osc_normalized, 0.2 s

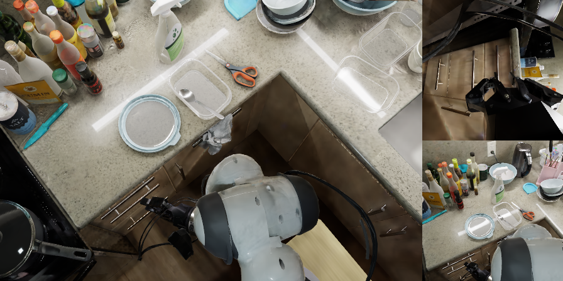R 478 24 -51, 79 50 -35, 40 0 92, 39. Camera 221 -22 1258, 22 -17 -96, -62 -78 0

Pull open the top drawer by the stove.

[0.106, 0.046, -0.069, 0.000, -0.103, -0.006, 0.12]
